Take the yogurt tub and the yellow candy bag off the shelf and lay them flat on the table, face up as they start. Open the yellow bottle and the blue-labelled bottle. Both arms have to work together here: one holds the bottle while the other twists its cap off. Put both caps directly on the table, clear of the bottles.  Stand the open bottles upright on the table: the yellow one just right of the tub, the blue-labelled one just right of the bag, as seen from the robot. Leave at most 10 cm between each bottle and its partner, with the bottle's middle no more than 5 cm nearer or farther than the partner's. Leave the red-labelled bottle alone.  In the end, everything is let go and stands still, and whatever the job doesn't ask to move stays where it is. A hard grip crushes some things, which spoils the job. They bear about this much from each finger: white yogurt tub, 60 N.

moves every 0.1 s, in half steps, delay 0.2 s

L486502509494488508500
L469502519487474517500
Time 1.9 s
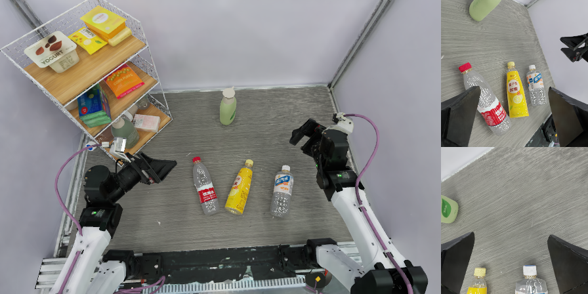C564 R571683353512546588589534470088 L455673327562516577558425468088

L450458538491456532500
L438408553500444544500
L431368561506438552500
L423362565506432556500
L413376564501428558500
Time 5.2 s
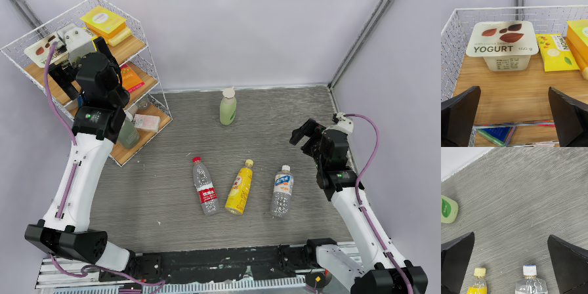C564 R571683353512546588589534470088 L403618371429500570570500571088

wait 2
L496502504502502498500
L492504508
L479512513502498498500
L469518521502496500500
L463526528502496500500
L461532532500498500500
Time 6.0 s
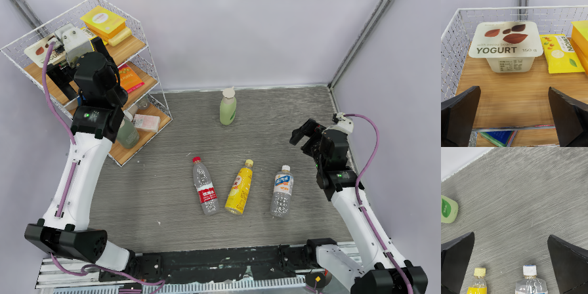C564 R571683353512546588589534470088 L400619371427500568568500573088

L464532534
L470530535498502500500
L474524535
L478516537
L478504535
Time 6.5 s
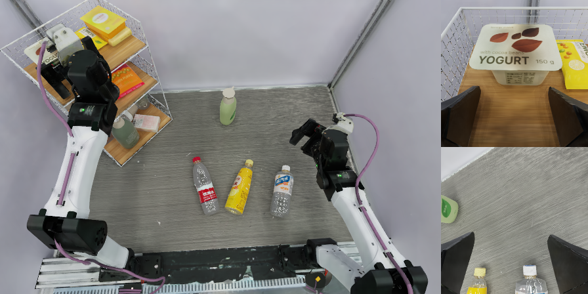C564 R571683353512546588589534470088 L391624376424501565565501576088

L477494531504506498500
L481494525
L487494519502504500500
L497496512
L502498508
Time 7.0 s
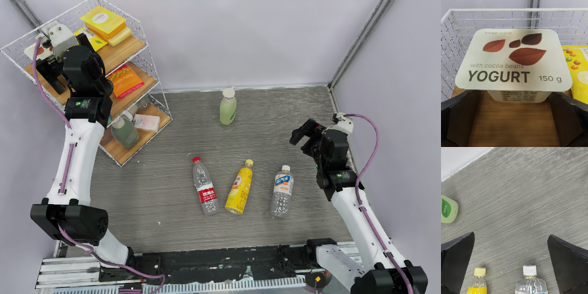C564 R571683353512546588589534470088 L386625381424501565565501576088

L504498506
L504498504
L504498504
L504500504
L504500504
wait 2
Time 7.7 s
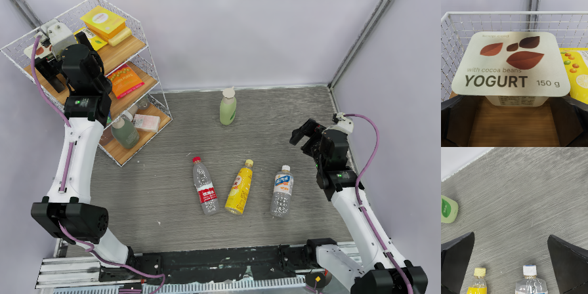C564 R571683353512546588589534470088 L386624382425500566566500575088

hold
hold
hold
L500500500500500500460
L498500500500500500460
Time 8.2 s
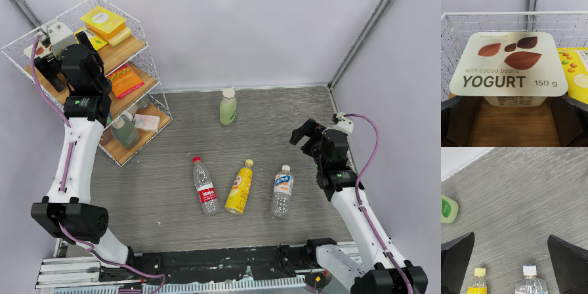C564 R571683353512546588589534470088 L386624382425501566566500575088

L498500500500500500469
L498500500500500500469
L500500500500500500469
L500500500
hold
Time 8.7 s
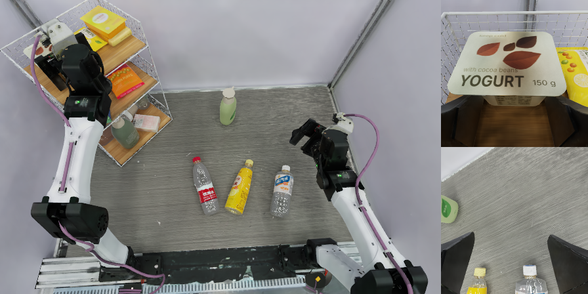C564 R571683353512546588589534470088 L386624382425501566566501575077

L500492498502498502490
L500482498504498504490
L508472492506500506490
L519464487508502506490
L551464468506510504490
L580464449506516502490
L615466429504522498490
L630466414502526498490
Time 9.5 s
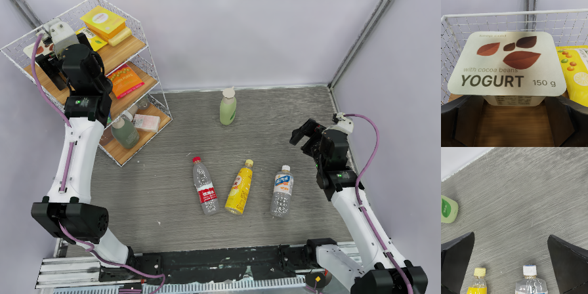C564 R571683353512546588589534470088 L389624381427500568568504573077

L626468407504524496490
L616472403504520494490
L612474407504522492490
L616478413504524492490
L610492417504536490490
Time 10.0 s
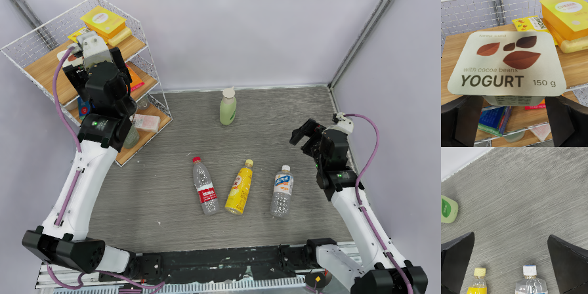C564 R571683353512546588589534470088 L417621368443503582582507557077

L600506418502544490490
L582528416500558490490
L574538413502572490490
L558552418505578488490
L547558426509580486490
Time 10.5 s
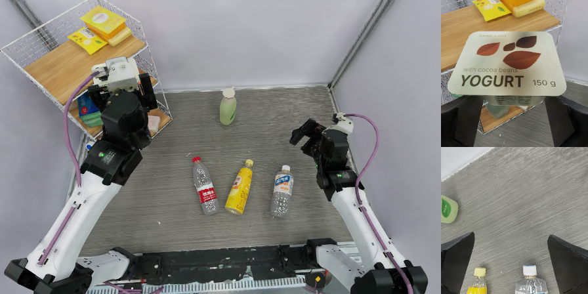C564 R571683353512546588589534470088 L435627354470509595595508529077

L538564454513572487490
L533568479519564487490
L544580510521556489490
L551586530524552491490
L552586542528548493490
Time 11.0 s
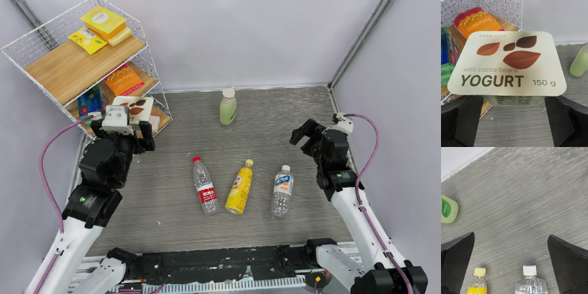C564 R571683353512546588589534470088 L437650343507516598600503493077

L548582550532546493490
L544576552534544493490
L542572552536542494490
L542570550538542494490
L540570550538540494490
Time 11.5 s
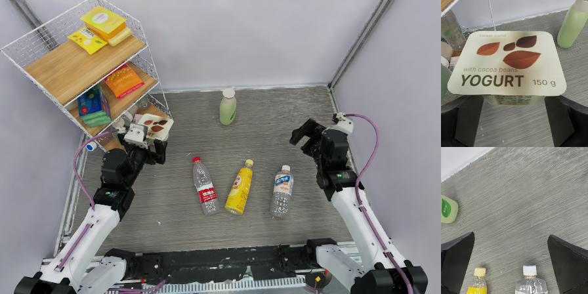C564 R571683353512546588589534470088 L442684351530522593595499470077

L538574548536540496490
L536578548534538495490
L530568541532534495490
L524560541530528497490
L518522539534520497490
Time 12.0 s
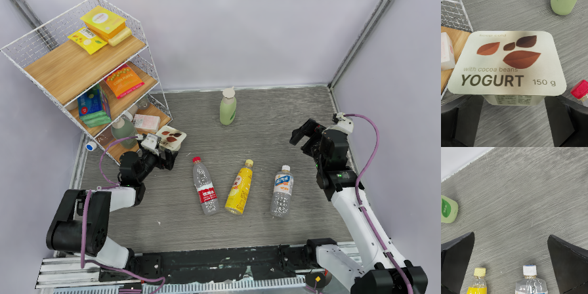C564 R571683353512546588589534470088 L446720358548526584587493452077

L514494539536514498490
L511500515522508499490
L508508502512506499490
L506504496506504498490
L504504494
